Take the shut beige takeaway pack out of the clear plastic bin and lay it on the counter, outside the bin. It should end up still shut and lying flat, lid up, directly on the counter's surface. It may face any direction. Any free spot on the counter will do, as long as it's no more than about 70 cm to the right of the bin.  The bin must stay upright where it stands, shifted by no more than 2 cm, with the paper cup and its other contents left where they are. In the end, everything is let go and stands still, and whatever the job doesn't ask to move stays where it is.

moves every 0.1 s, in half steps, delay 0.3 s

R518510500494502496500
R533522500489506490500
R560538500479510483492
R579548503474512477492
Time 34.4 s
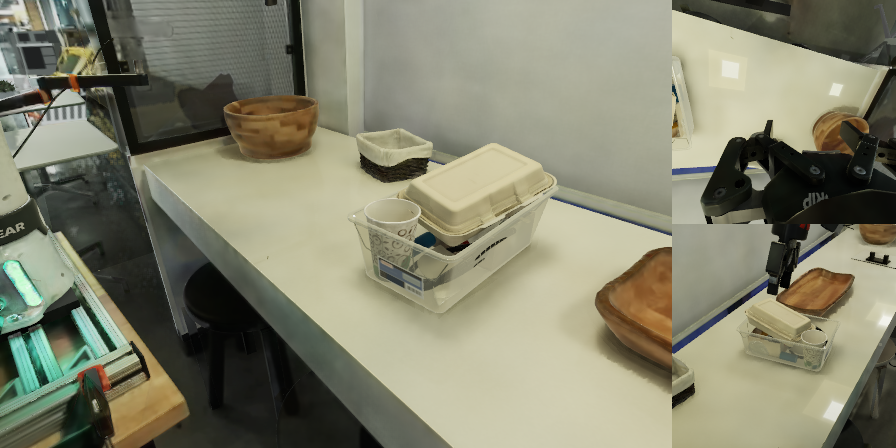C527 R464498458488595527427473563089e375424369

R568538503478510482493
R575538504477512480494
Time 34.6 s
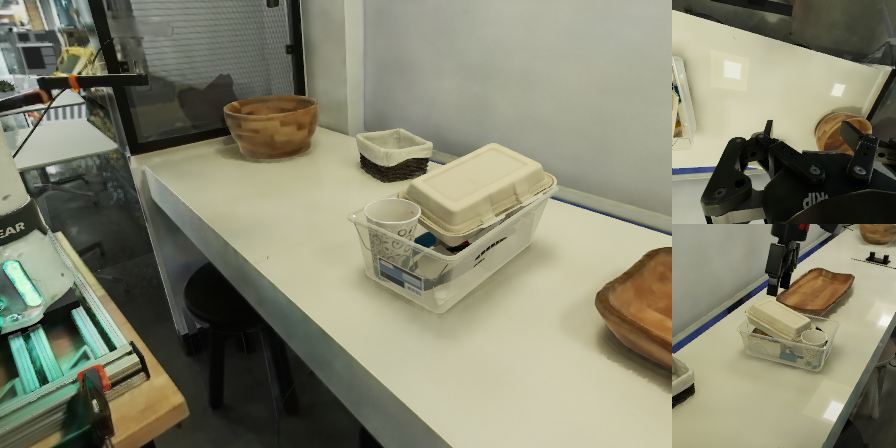C527 R465499457489596525427475564088e376424369

R585538502475514479494
R582534501475514479494
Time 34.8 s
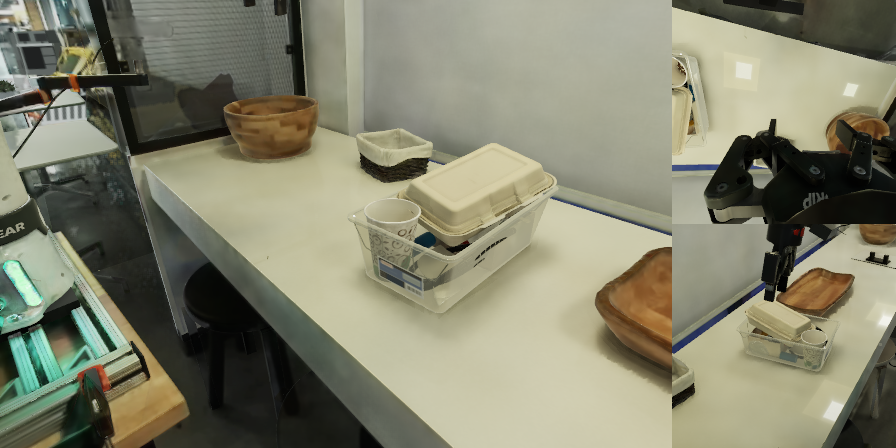C527 R470503457495598519428483567080e378424372

R588538503474514477495
R593542505473514475494
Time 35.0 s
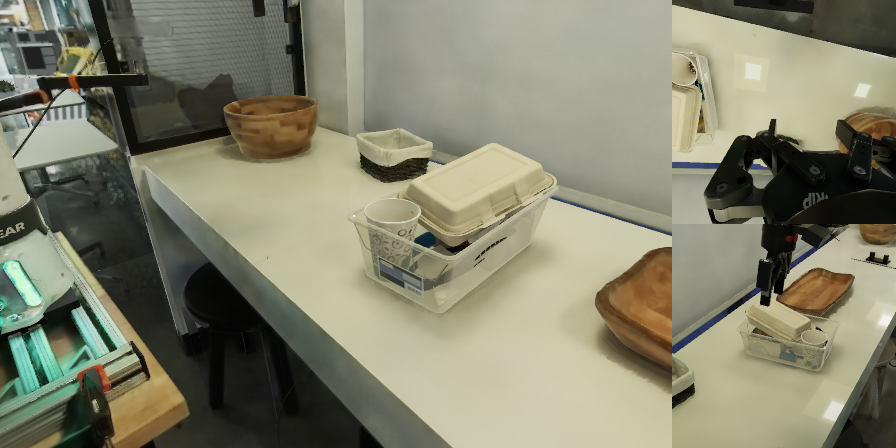C527 R474506457499599514429489569077e380424375

R586538504475514476495
R588540505474514477494
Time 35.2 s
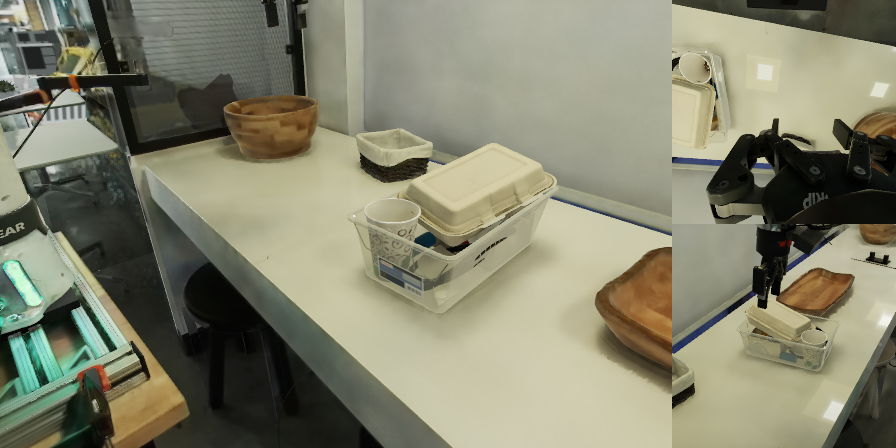C527 R479509457504600508431497572074e383424378

R593542505473514475494
R587536506476514478495
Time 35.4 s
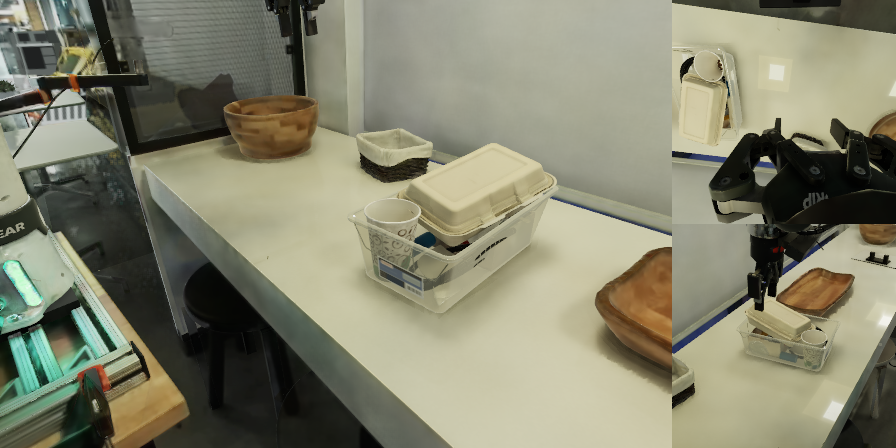C527 R484513457510599501433506574068e386424382

R590540508475514476495
R595542508473514475495
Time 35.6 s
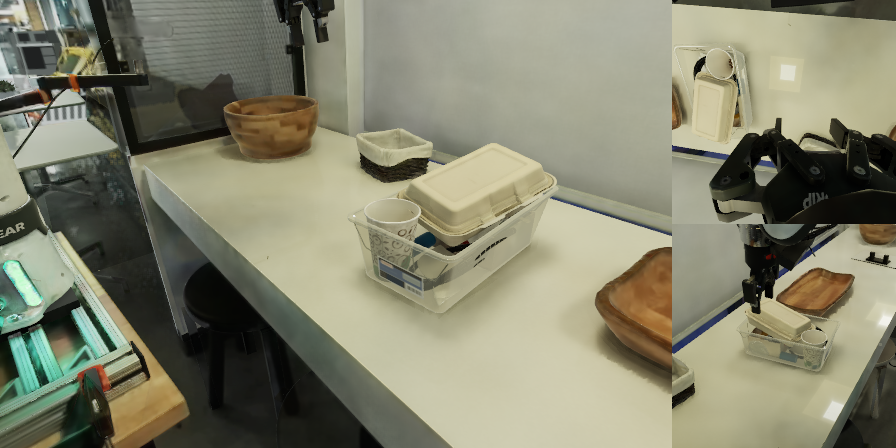C527 R489516457515599494436515575065e389424385

R588536509476512478495
R591540510475512476494
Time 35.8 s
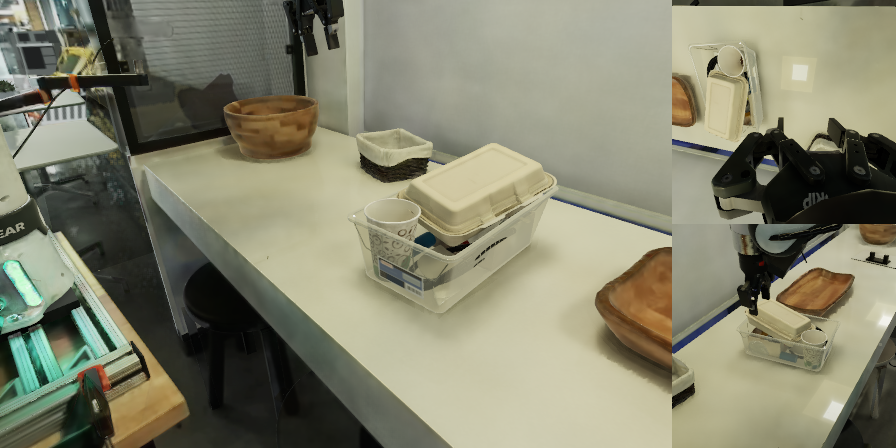C527 R494520457520597487439523576062e393425389

R593542509475514474494
R586536508476514478494
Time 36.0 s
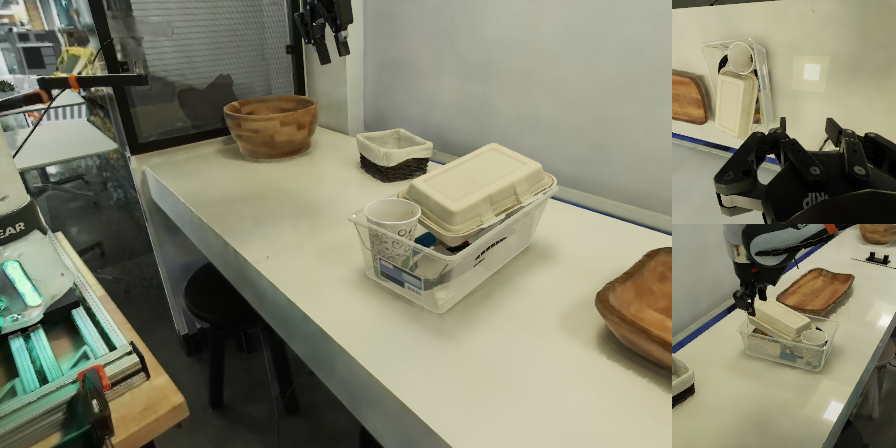C527 R500523456525595480443531576057e397427393

R585540511474514477494
R588540509471514476494
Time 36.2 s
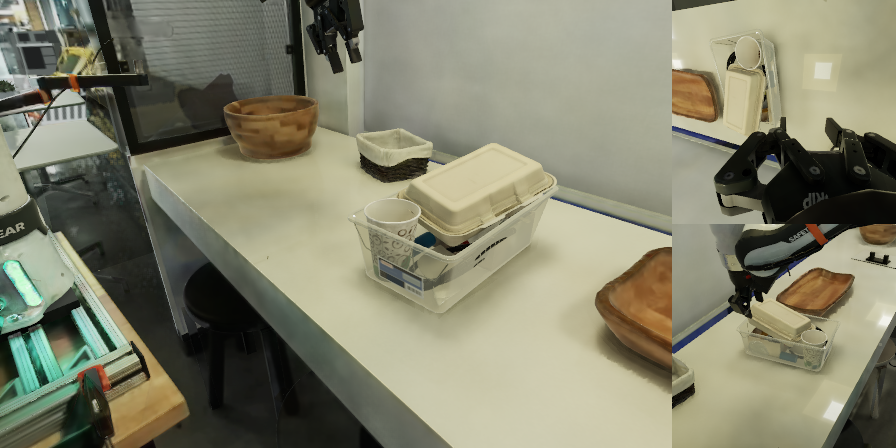C527 R506526457529592474446539575054e402429397

R581534508474514477495
R586536508473514475494
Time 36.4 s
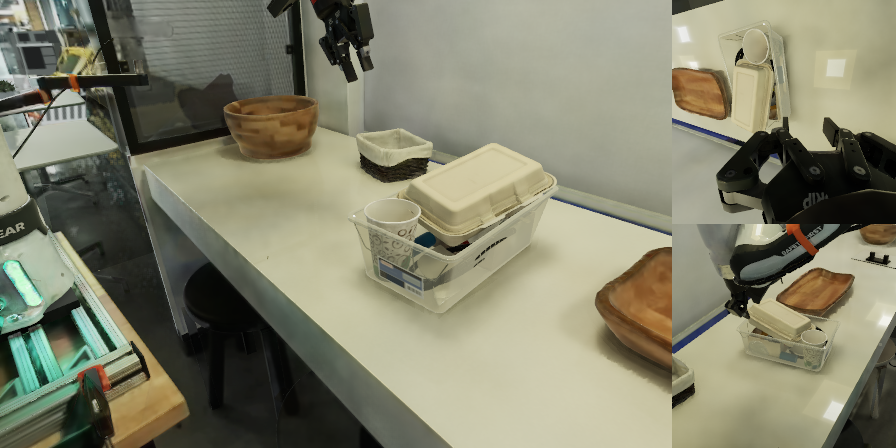C527 R511530457533588468451546574051e406432401

R592538507470516474494
R585530506473514475494
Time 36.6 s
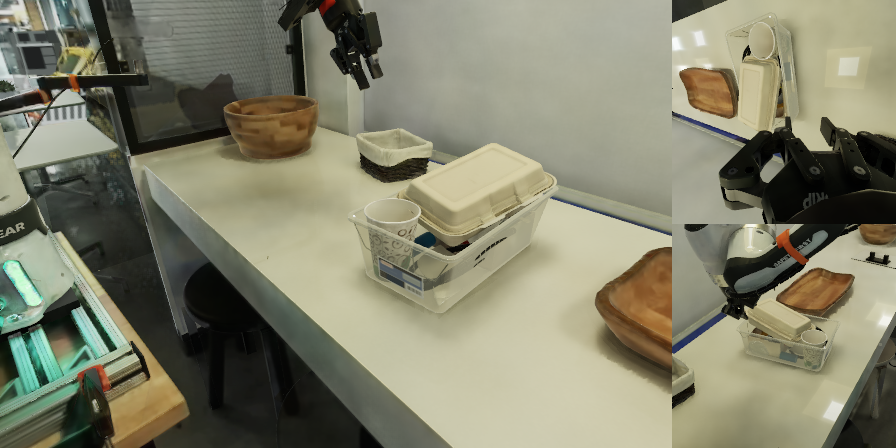C527 R516533457537584461455553572045e410435406

R588534509473514475493
R590536508470514474495
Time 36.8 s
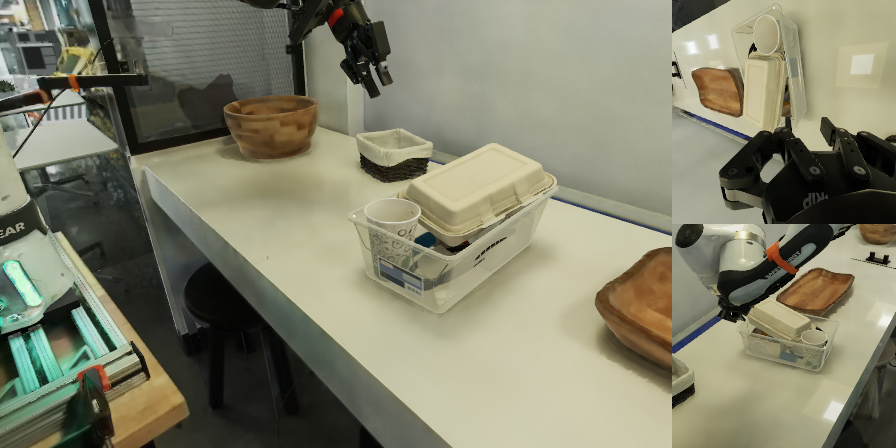C527 R521537457540580455460559570042e414439410

R586532508473514475495
R581530508474512477495
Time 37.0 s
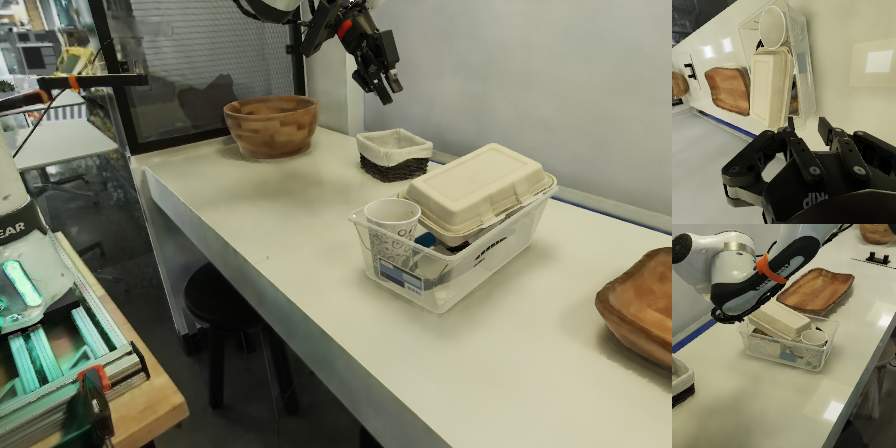C527 R526540457542575449466566567038e418444415

R573524510476510478495
R564516510479510479500
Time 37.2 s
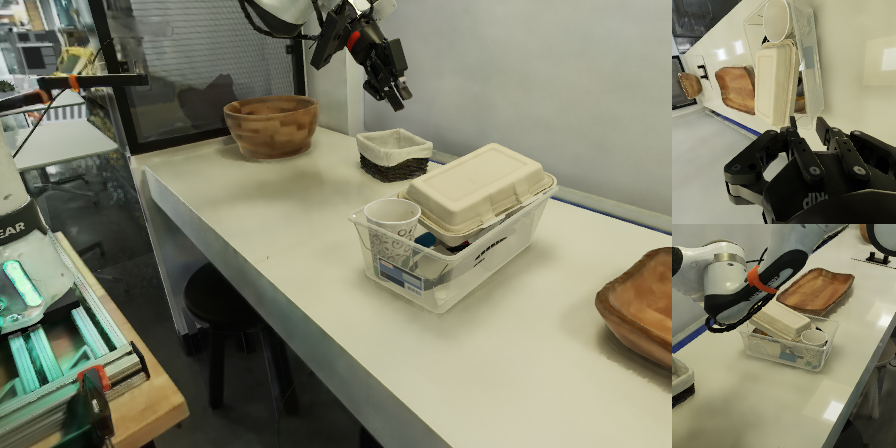C527 R532543457544569443471571564033e421449420

R555510509483508482500
R540500510489506485500
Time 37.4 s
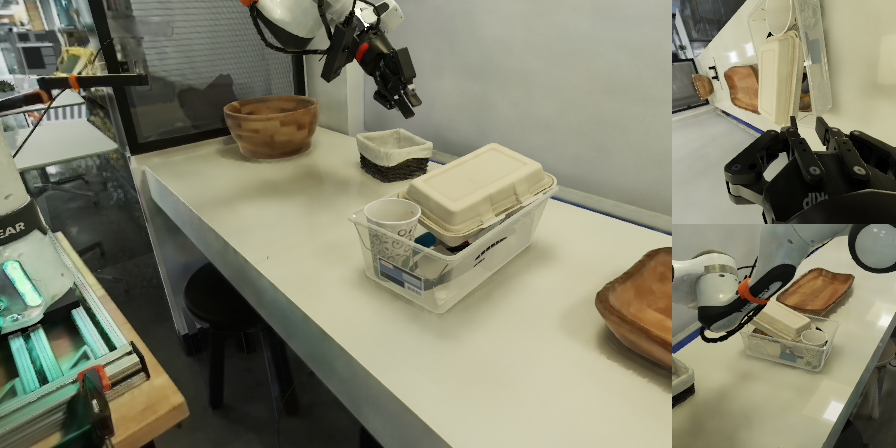C527 R536547457545564438476576560030e424455424

R535496508490504487500
R531494505490504487500
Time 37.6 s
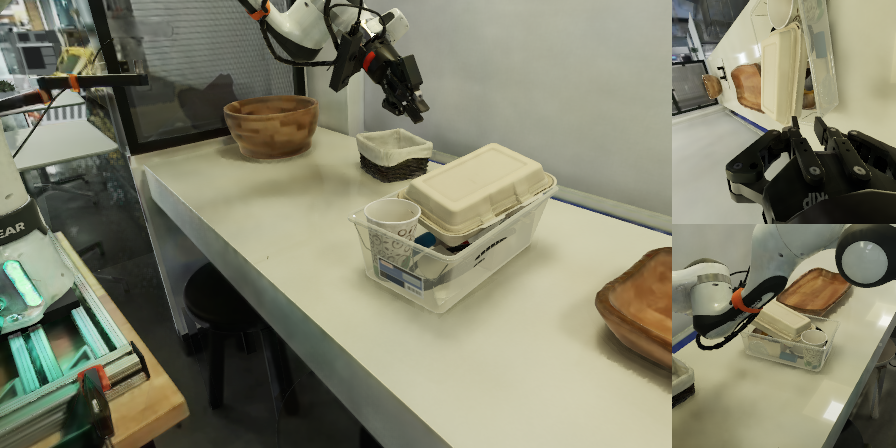C527 R540549457546559434480579557028e427461428

R529494504490504489500
R529496504490504489500
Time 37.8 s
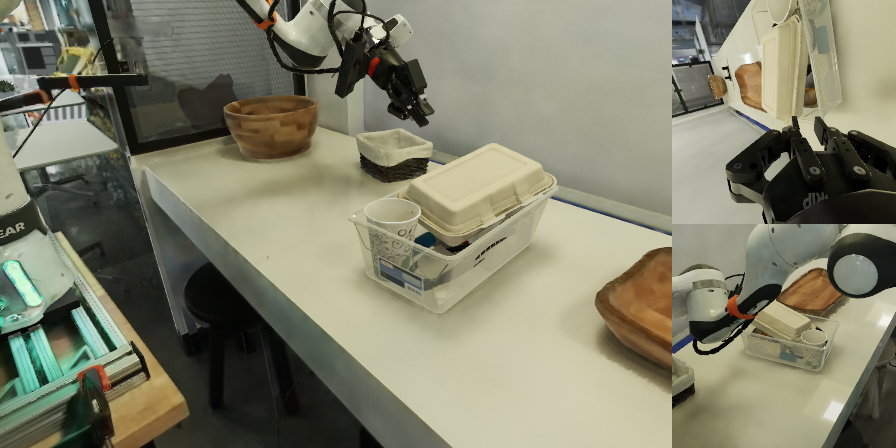C527 R542551457547557432482581556028e428465430

R528498502490504489500
R528498502488504488500
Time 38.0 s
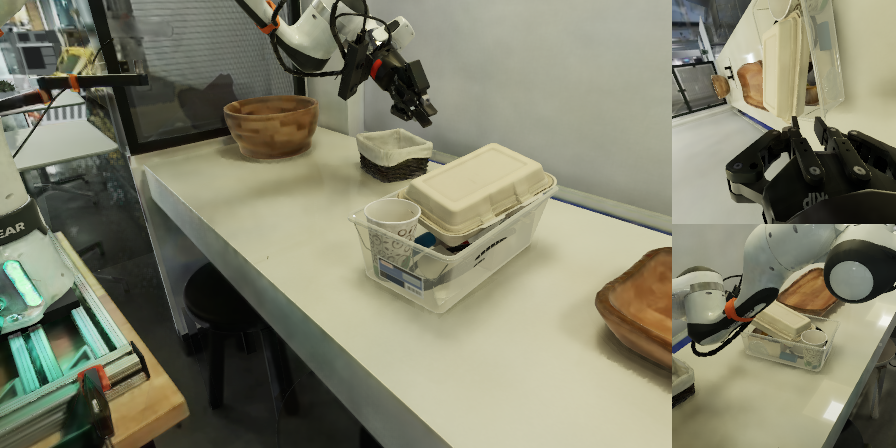C527 R544551457547555431484582555028e429467431

R523496502490504489500
R518494505491502491500
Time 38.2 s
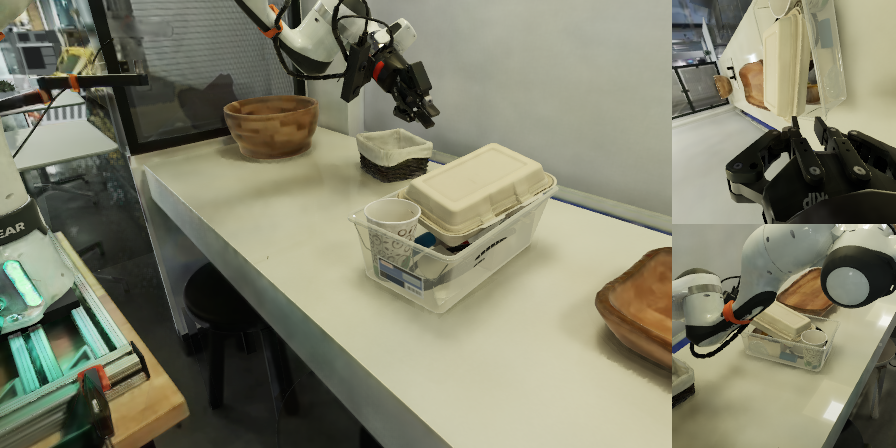C527 R545551458547554430485583554028e430470432

R513492505495502494500
R511488504495502494500
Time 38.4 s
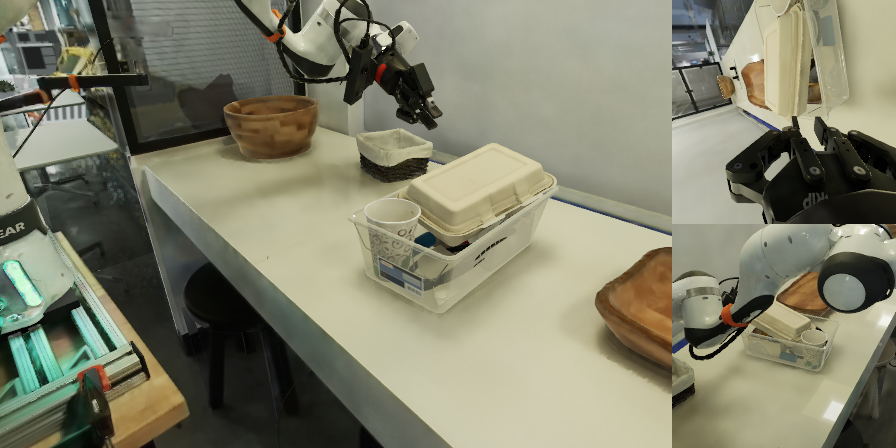C527 R547552457547552429486584552028e430472433

R507486501496502495500
R507486501496500495500
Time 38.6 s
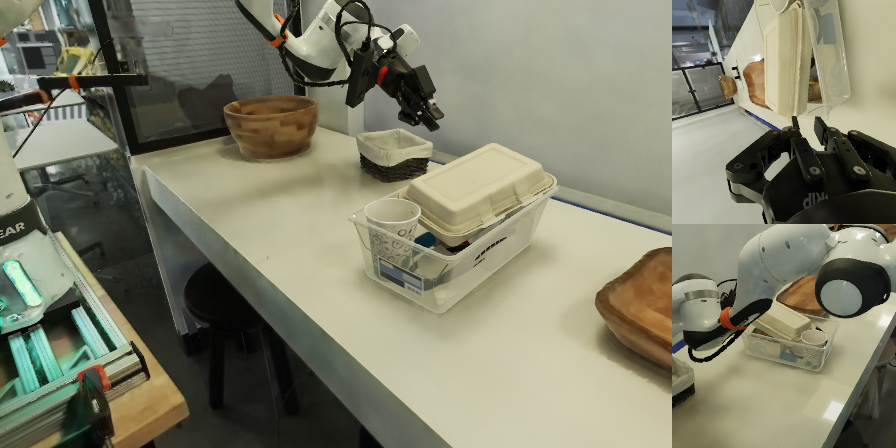C527 R547553458547551428487585552028e431474433

R504490500
R503494501
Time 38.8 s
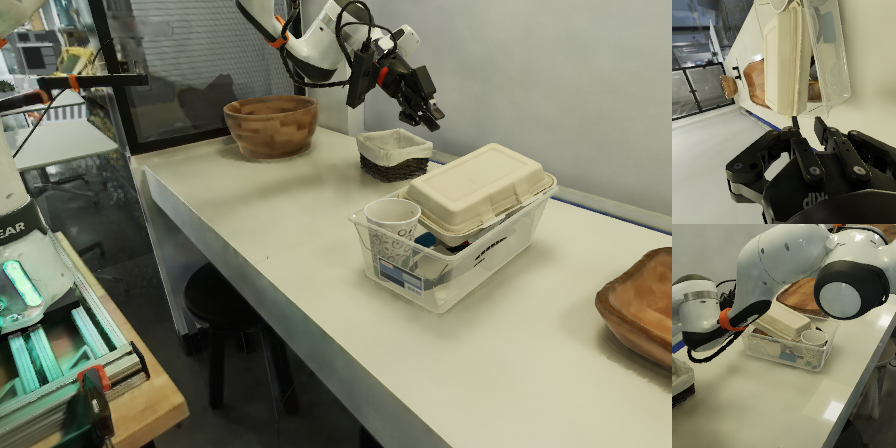C527 R548553458547550428488585551028e431475434

hold
hold
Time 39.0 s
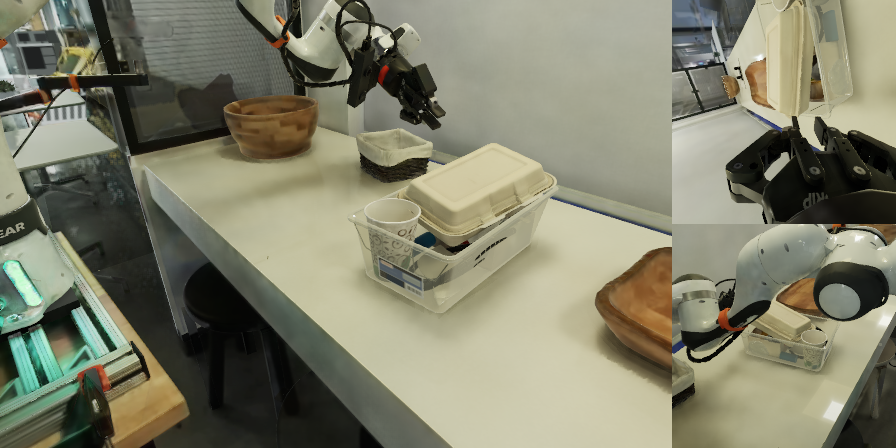C527 R548552458548549427489585551028e431475434

hold
hold
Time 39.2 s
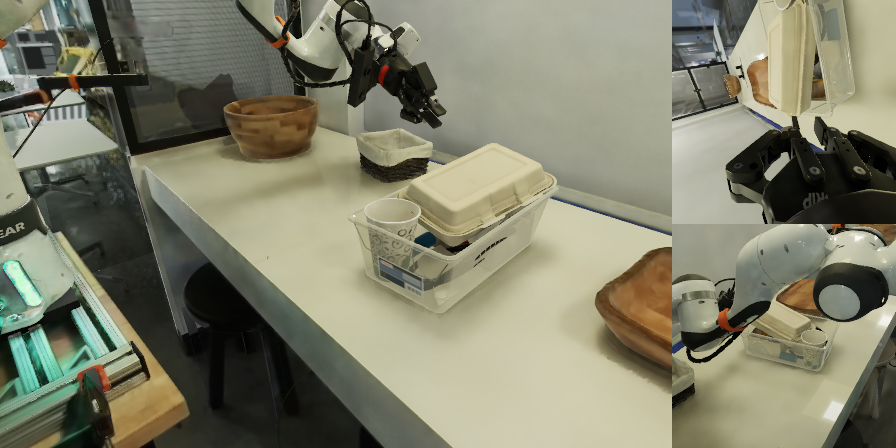C527 R548551458548548427489586550028e431475434

hold
hold
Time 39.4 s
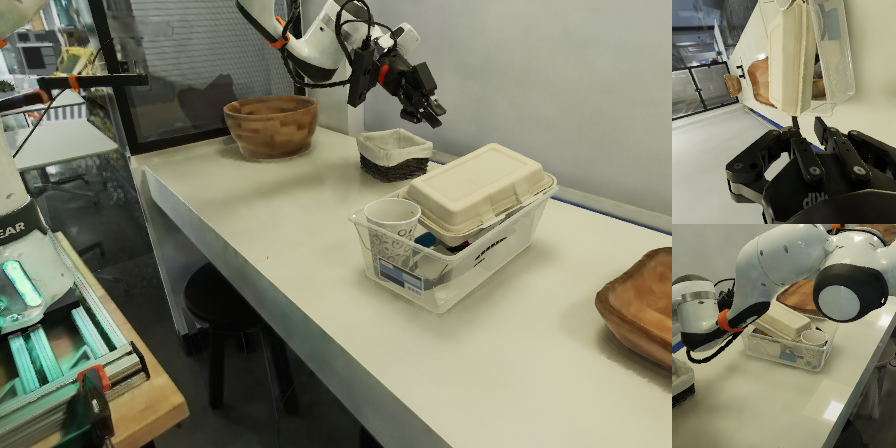C527 R548551458548548427489586550028e431476434

R504510485
R508520470502500499500
R516536448504498498500
R521552432506496499500
R526558424507496501500
R522554425507496501500
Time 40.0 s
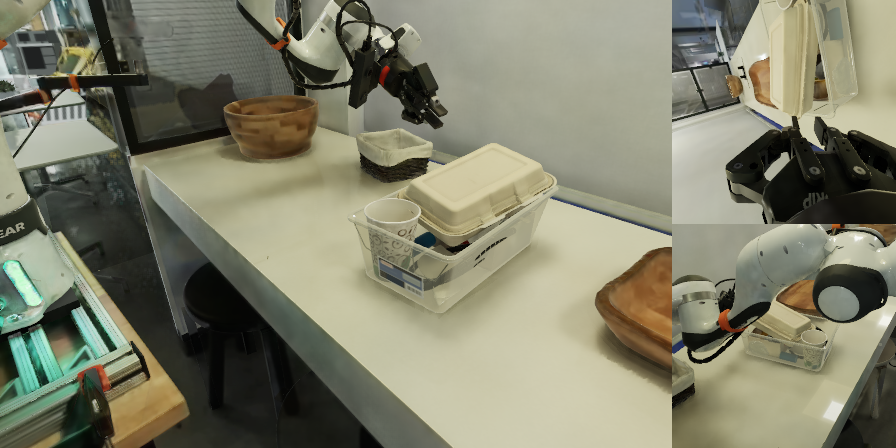C527 R549552456548547426491587549028e431476434

R515540442508496503500
R510532455506496504500
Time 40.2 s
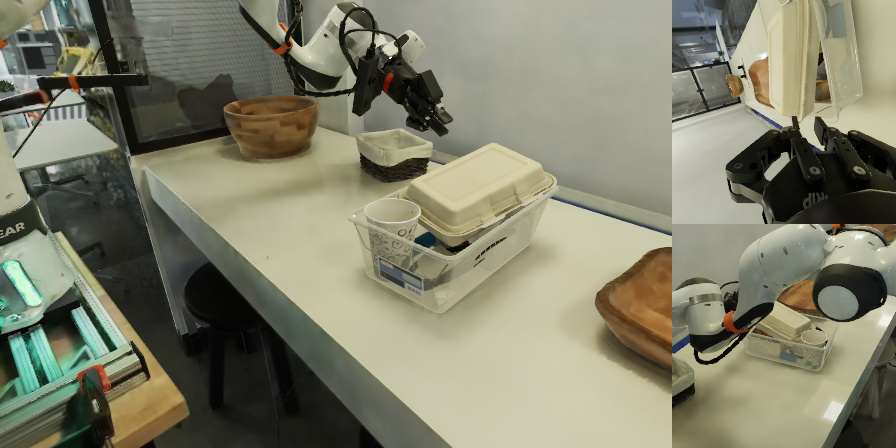C527 R551555452549547426491587549028e432476433

R507524468506496504500
R505520473505496502500
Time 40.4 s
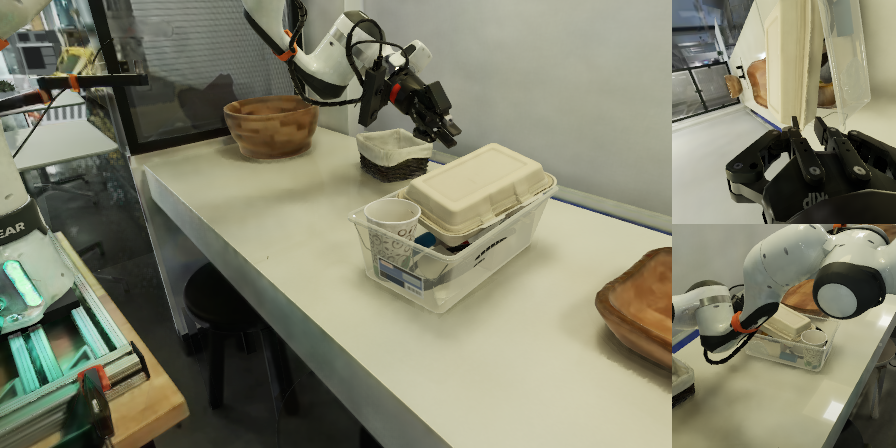C527 R554559446549547427491587549028e434476432

R505518478505496502500
R503518479505498502500
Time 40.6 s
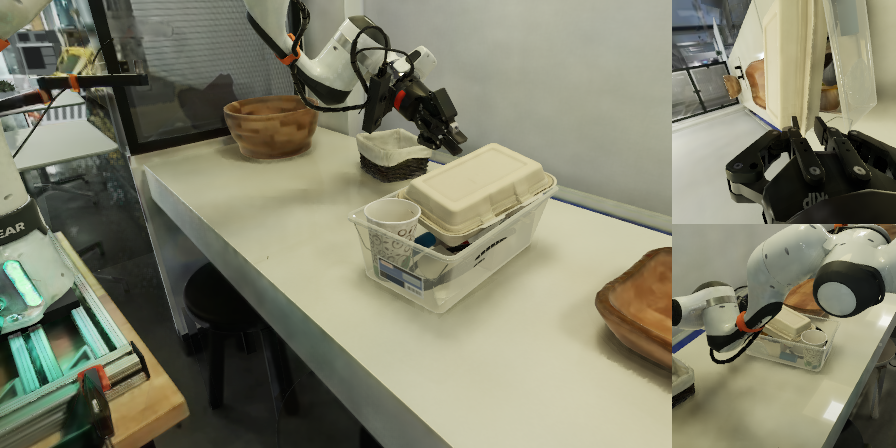C527 R556561443549547427491586550028e435476431

R504518480505498502500
R505518482505498502500
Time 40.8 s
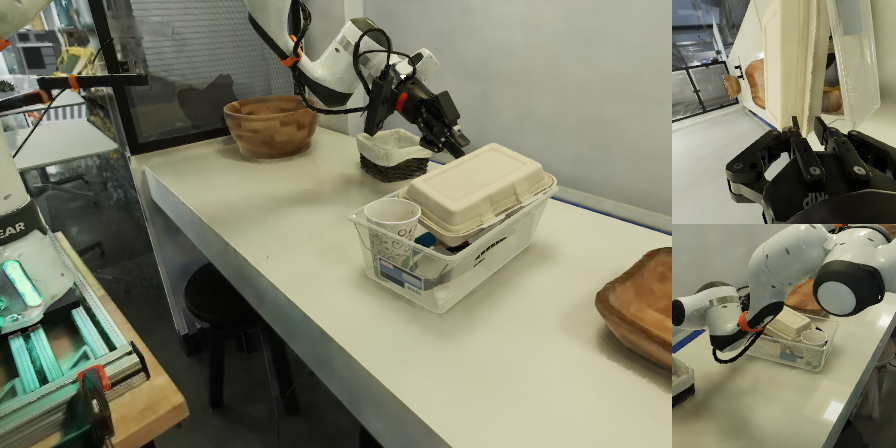C527 R557562441550547427491586549028e435476430

R506520484505498502500
R506520484505496502500
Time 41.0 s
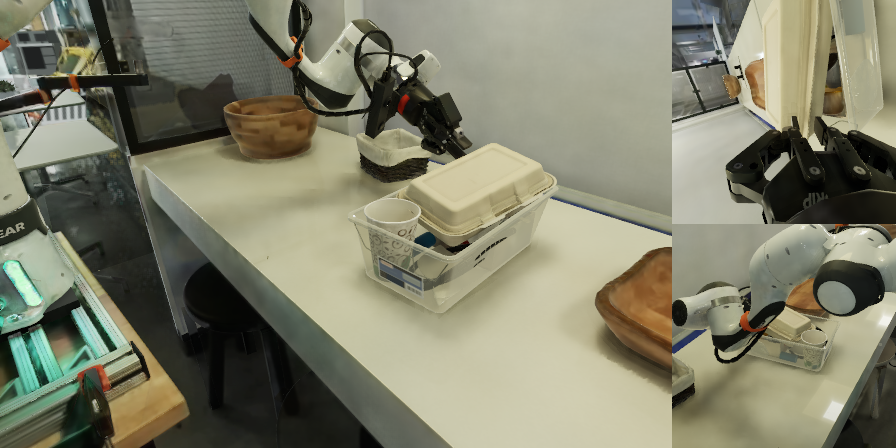C527 R557563440550547427491586549028e435476430

R505520487505496502500
R504516489505498502500
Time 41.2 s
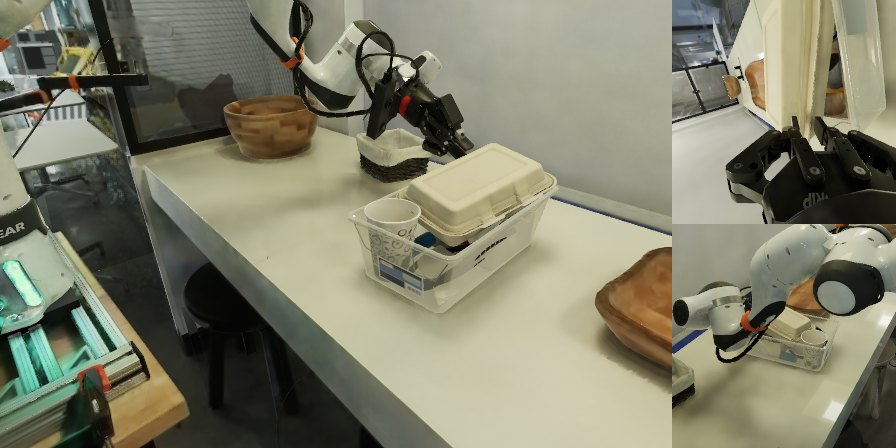C527 R558563439550547427491586550028e436476429

R500514491505498502500
R500512496505498502500
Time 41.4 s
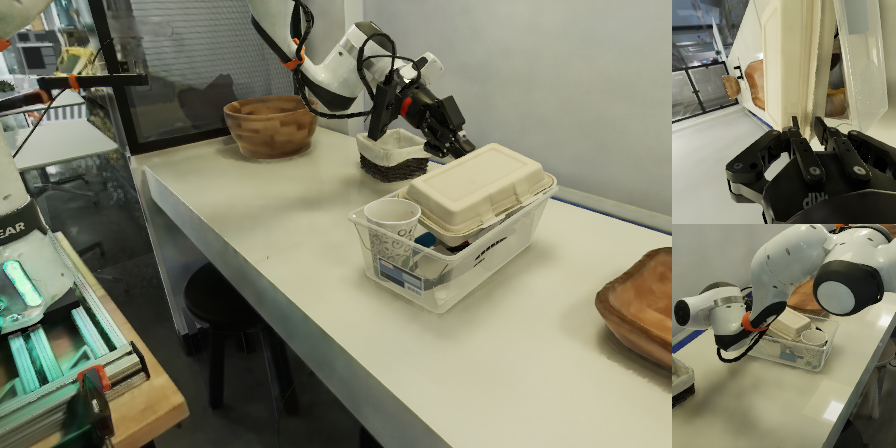C527 R558564438550547427491586550028e436476429

R498510496505498502500
R498510496505498502500
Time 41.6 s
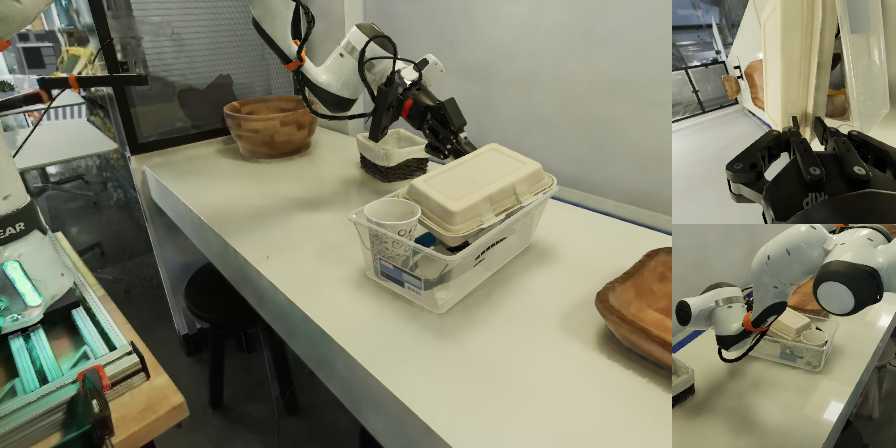C527 R558564437550547427491586550028e436476429

R498510496505498502500
R498510496505498502500
R496506495
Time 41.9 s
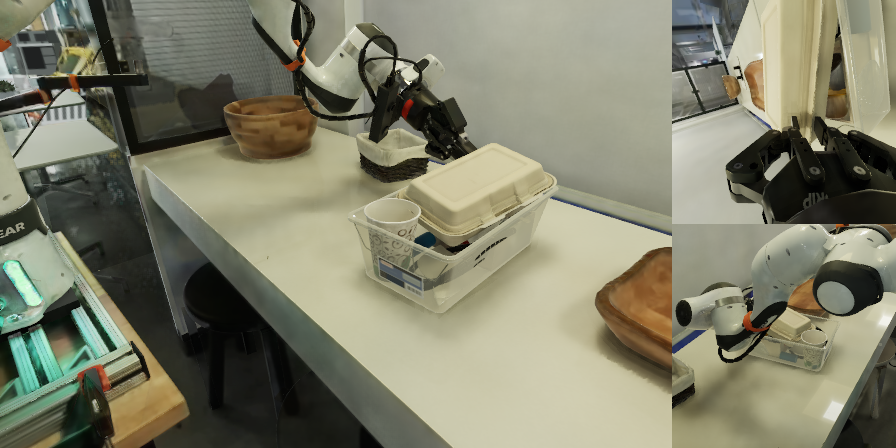C527 R559565437550547427491586550028e436476429

R495502498
R493496499
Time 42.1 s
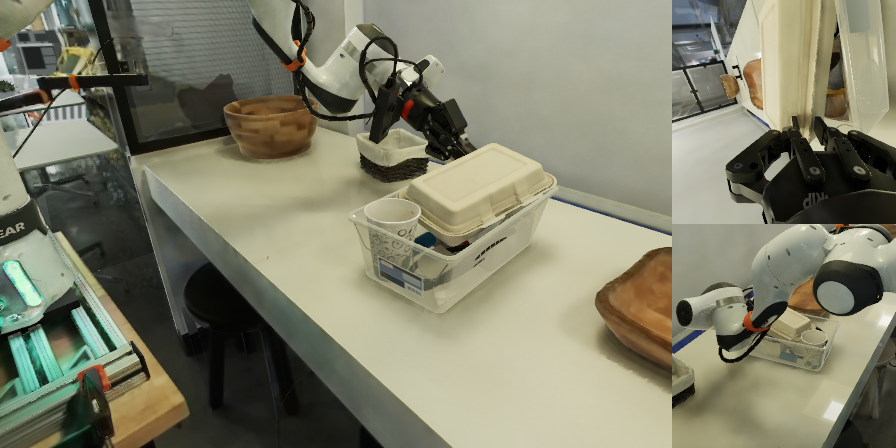C527 R559565437550548428491586550028e437476429

R494492501
R494492501
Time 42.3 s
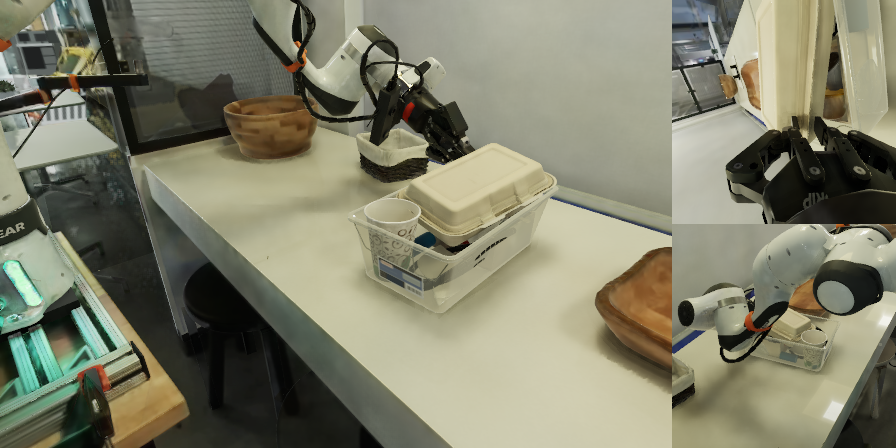C527 R559566437550549428490585551028e437476428

R495494503
R496498502
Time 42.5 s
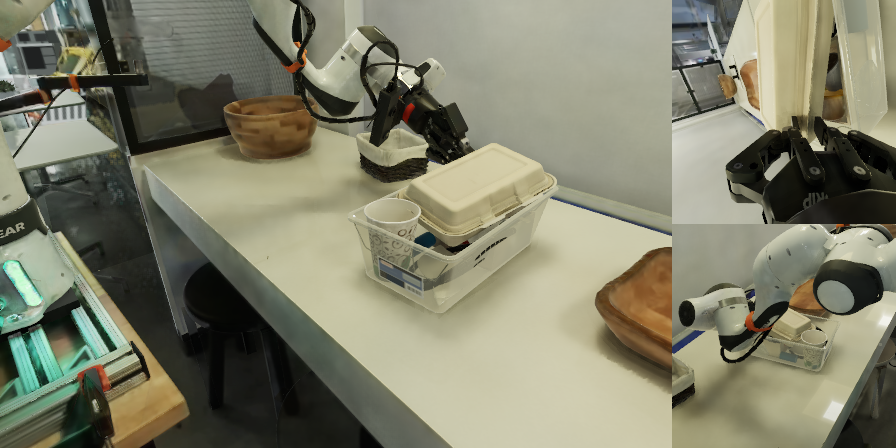C527 R559567437550549429490585551028e437476428

hold
hold
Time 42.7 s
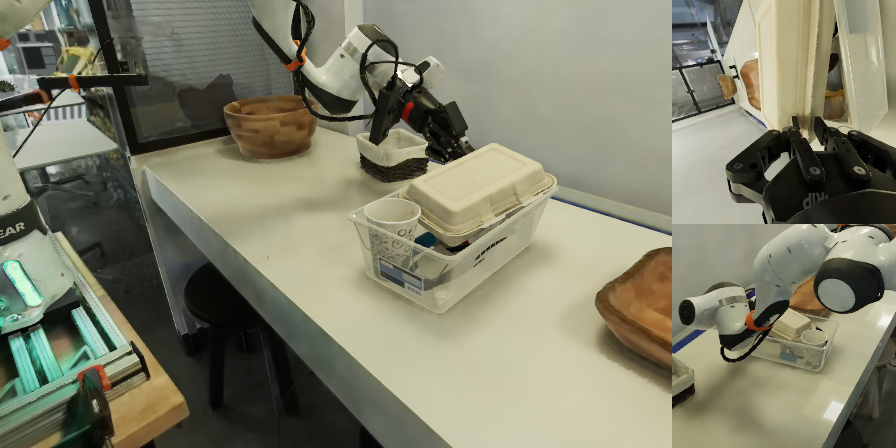C527 R559566437550549429490585552028e437475428

hold
hold
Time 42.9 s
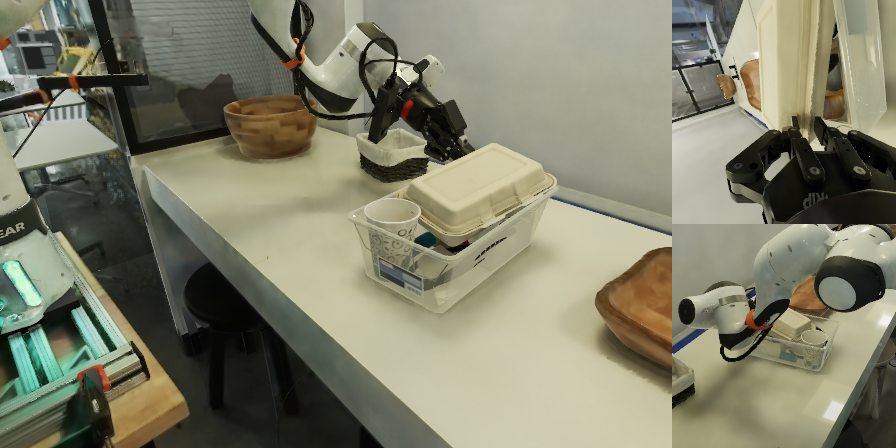C527 R558566437550549429490585552028e436475428

hold
hold
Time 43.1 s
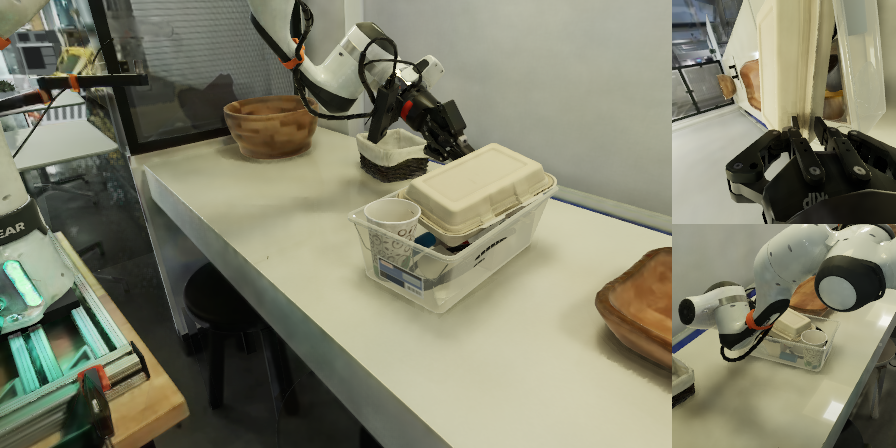C527 R558566437550549429490585552028e436474428

R502500499500500500472
R502500499500500500472
R502500499500500500475
R503500501500500500485
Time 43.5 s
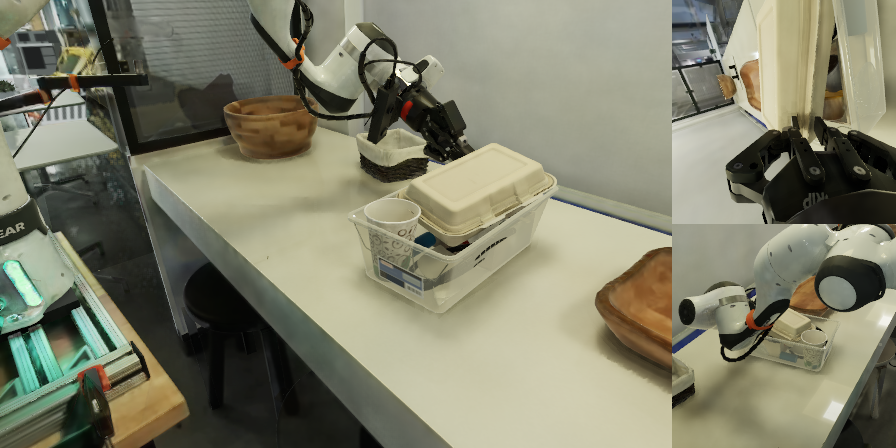C527 R558566437550549429490585552027e436474428

R503500501500500500493
R503500501500500500494
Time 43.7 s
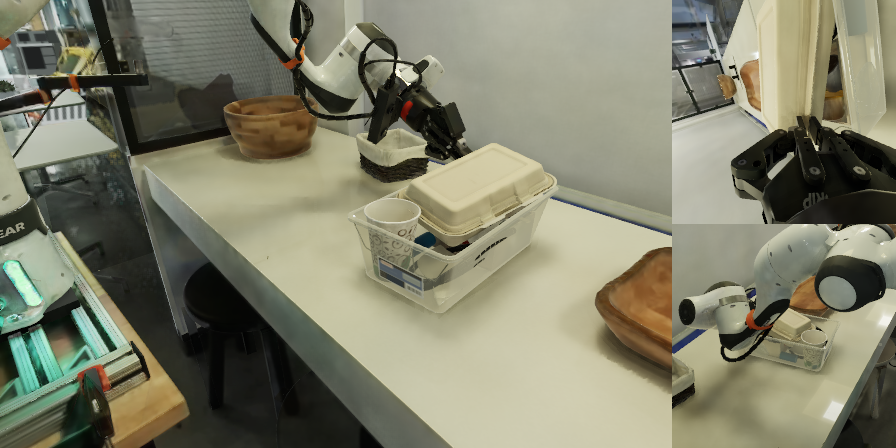C527 R558566437550549429490585552011e436474428

R503500501500500500494
hold
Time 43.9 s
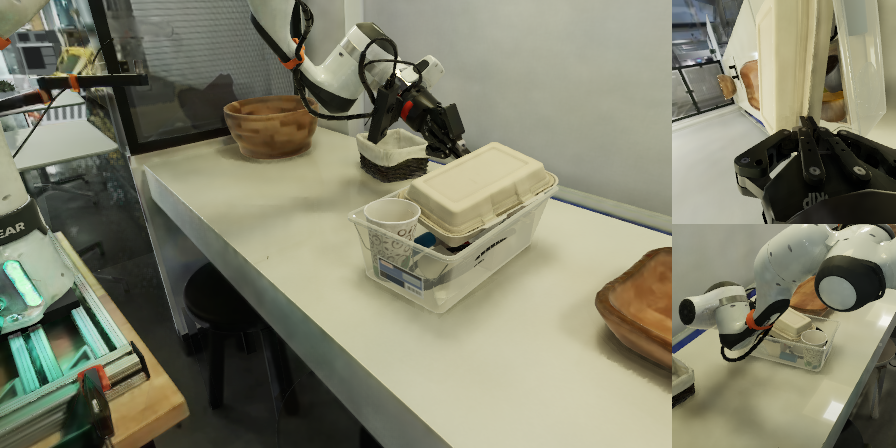C527 R558566437550549429490585552007e436474428

hold
hold
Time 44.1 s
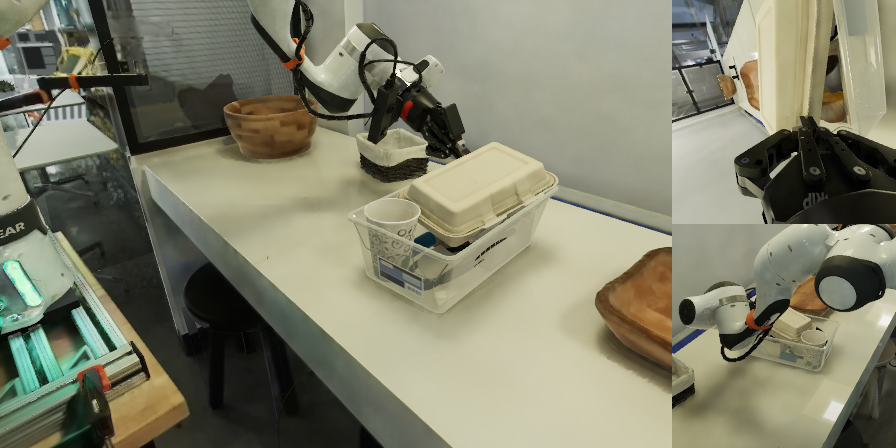C527 R558566437550549429490585552007e436474428

hold
R504492505
R507486506
R511470510
R515456513
R513434514
R510418513
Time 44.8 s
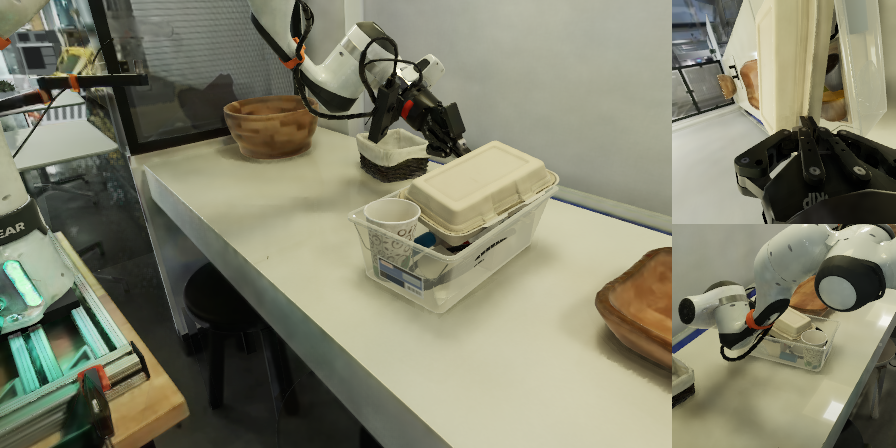C527 R559565437550549429490585552006e436474428

R496406511
R485402511
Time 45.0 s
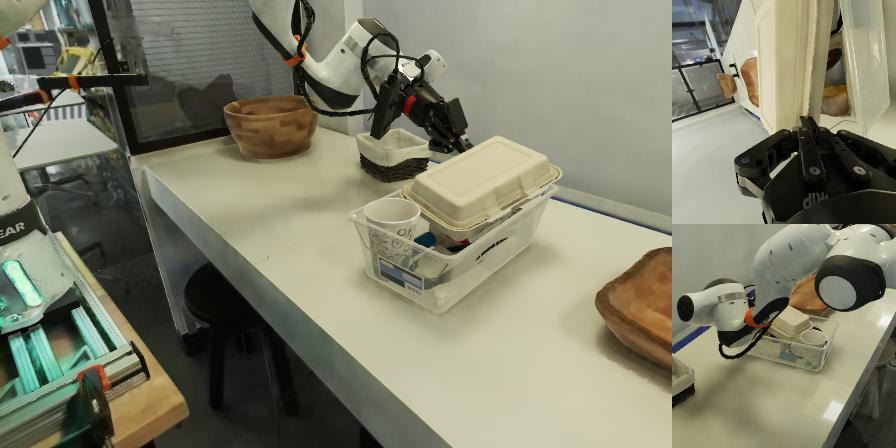C527 R560562438551549430491585553006e436474428

R469414515498502505494
R456426519499502507494
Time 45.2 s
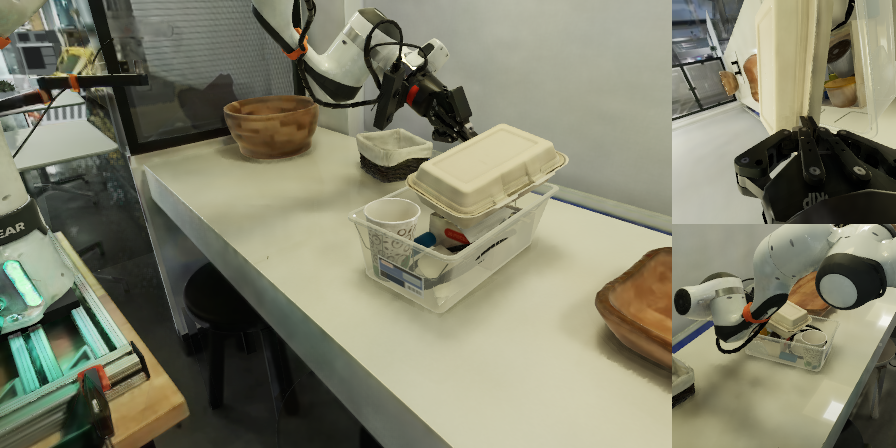C527 R562557439552549430491585552006e436473427

R456454514497502508494
R459480506497504508494
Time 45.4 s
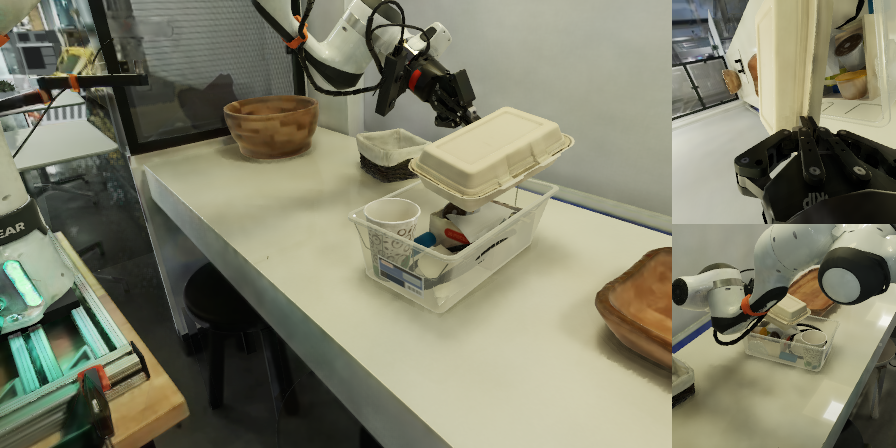C527 R563550440552548430492585552006e435470427

R463498497497504508494
R470506492497504508494
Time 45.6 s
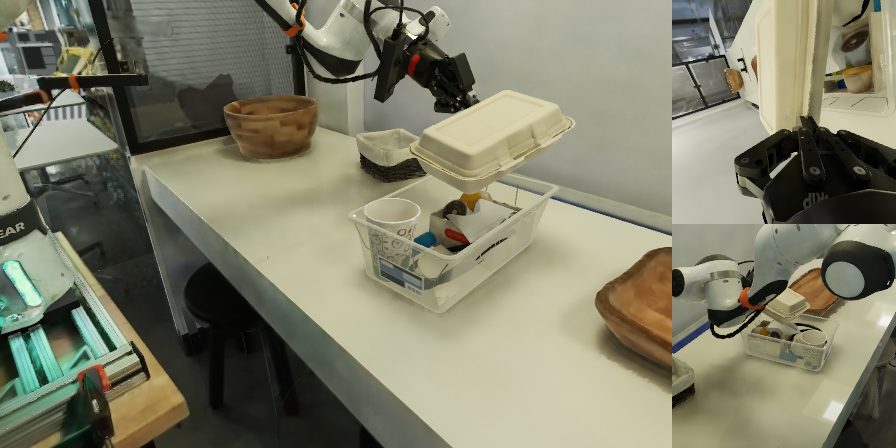C527 R562543442553548430492585552006e434468426

R472506491499504507494
R475502494499504507494
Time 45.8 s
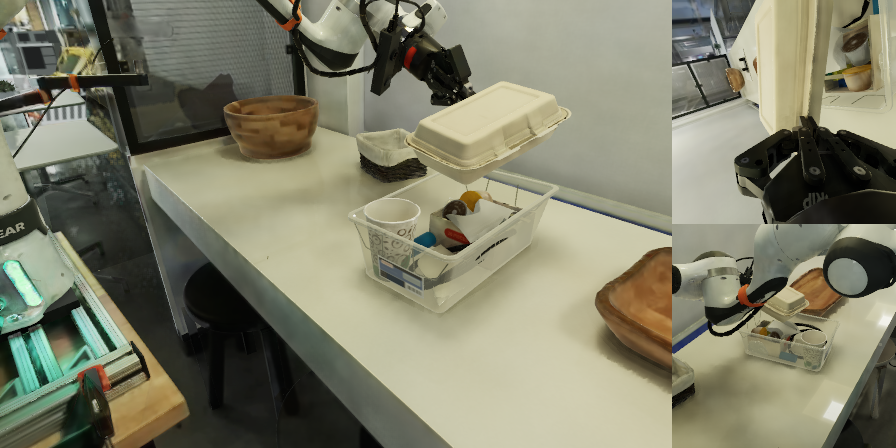C527 R561541443553548430492585552006e433467426

R479498497499502507494
R484494499
